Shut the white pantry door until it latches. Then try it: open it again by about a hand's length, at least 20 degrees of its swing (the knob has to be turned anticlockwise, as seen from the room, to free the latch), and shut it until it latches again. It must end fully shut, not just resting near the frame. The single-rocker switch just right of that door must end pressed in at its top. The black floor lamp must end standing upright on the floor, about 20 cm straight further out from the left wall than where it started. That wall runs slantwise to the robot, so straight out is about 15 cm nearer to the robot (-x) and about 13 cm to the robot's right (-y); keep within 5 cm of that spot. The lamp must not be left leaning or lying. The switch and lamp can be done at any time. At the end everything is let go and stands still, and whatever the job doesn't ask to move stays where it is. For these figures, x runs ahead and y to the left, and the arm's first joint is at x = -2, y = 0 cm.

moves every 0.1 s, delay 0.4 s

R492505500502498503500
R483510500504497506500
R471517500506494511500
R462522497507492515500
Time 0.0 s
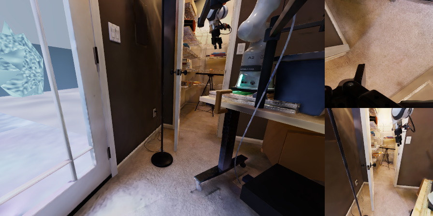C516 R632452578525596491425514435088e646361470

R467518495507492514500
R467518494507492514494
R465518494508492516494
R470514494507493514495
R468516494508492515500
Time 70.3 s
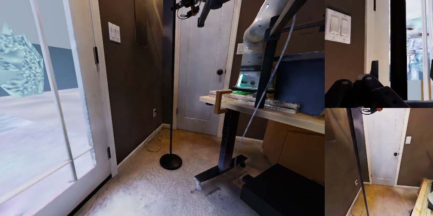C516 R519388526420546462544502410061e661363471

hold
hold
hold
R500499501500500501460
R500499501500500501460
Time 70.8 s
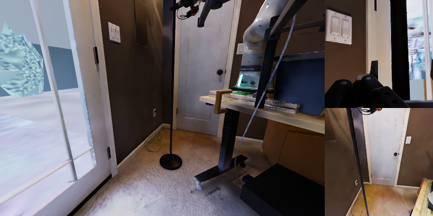C516 R518388525420546462542500409062e661363471

R500499500500500500460
R500499500500500500460
R500499499500499500460
R500500500500500500469
R501500498500499500478
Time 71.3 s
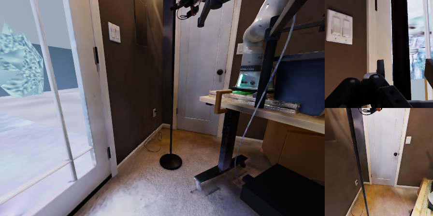C516 R518388526419546463542500409045e661363471

R501500497500499500483
R501500497500499500483
R501500497500499500483
R501500497
R501500497
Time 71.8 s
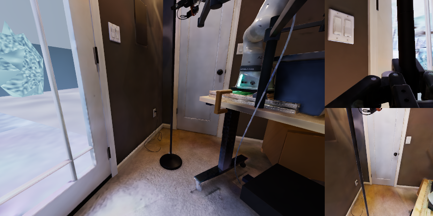C516 R518388526419546463542500409017e661363471

R501500497
R501500497
R501500497
R501500497
R501500497
R501500497
R501500497
R501500498
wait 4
R504500508
R508499515499500501490
R515498529497500501490
R520497541496500502490
R518497543497500502490
R520497544498496502490
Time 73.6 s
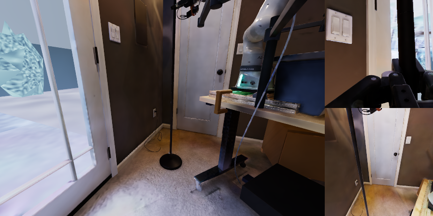C516 R518388526420546462543500410017e661363472

R520498541498493502490
R515498536499493501490
R513499529500490501490
R511499520501487501490
R505500516501490501490
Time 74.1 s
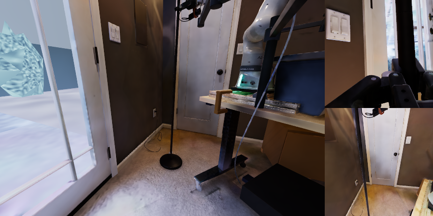C516 R526387533421542456548497412017e660363474

R503500513501490500490
R501500512502491500490
R503500511502491500490
R501500513502493500490
R501500514502494500490
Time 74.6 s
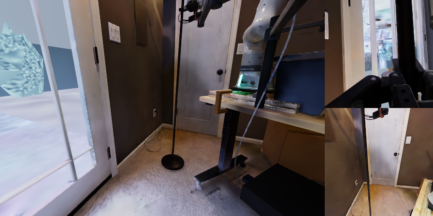C516 R534387536429540442562496422017e653362479

R501500515502495500490
R502500514502494501490
R501500514502495501490
R498500515
R496500517
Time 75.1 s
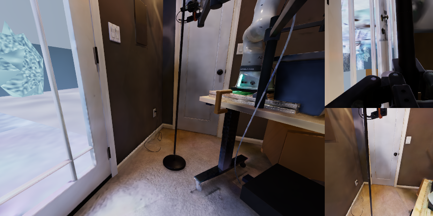C516 R537387533438539432573497432017e646362482

R495500517
R496500517502503500490
R496500518502503500490
R496500518502504500490
R495500517502504500490
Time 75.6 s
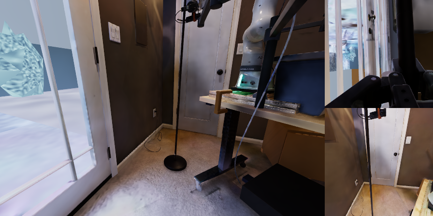C516 R539387532444539427579497438017e641362484

R496500513502503500490
R496500509
R497500505
R498500502
hold
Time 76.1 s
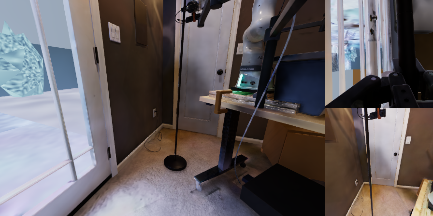C516 R539387535443539428578498437017e640363484

hold
hold
R502500497500496501490
R503500495500492501490
R508500491500485501490
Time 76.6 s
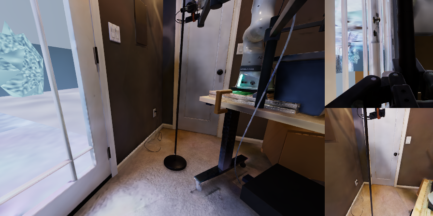C516 R538387537442541429577498436017e637363485

R513500489500478500490
R519500489500474500490
R523500490500473500490
R524500487501473500490
R526501484502472500490
R520502474503476499490
R513503467504480498490
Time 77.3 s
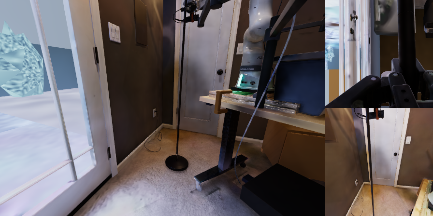C516 R542387533456539419588500452017e630365489

R509503465505485498490
R509503469505488498490
R510503472504492498490
R509503476503495498490
R509503479503498498490
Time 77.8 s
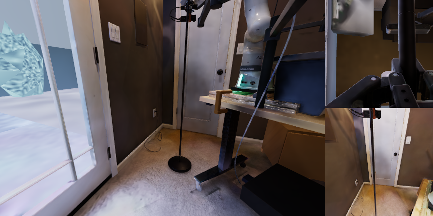C516 R547387526479540411597502478017e620368493

R508503480
R508503481
R508503482
R507503482
R506503482501500498490
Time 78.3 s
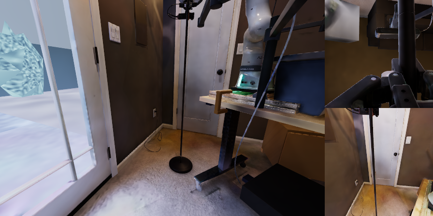C516 R546387519487544411599502486017e621367490

R507503483
R507502486
R508502489
R509502491
R509502492
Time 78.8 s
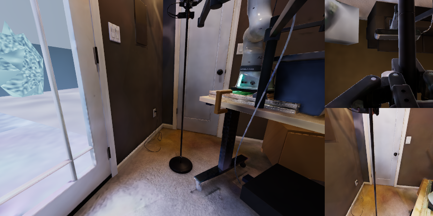C516 R545388515487545412599502486017e624366488

R509502492
R508502493
R506502495
R504502497
R502501499
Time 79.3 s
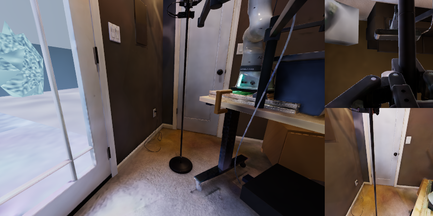C516 R545388514487545412599502486017e625365487

hold
hold
hold
hold
hold
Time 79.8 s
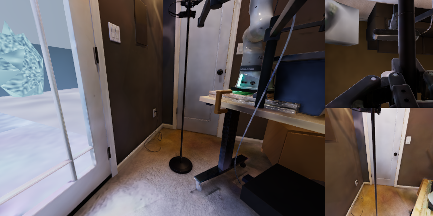C516 R547388512487546412599502486017e629364486

hold
hold
R499501497
R497501494
R495501491
